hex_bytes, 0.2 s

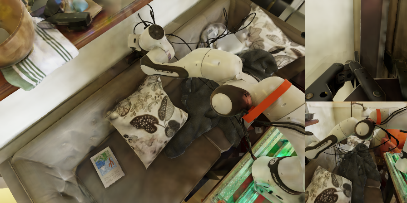R -101 855 675, -34 87 36, 60 50 -63, 44. Camera 1122, 0 92 39, 100 0 0

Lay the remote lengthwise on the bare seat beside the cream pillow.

7FE7F77FB8087ED7FF7CA
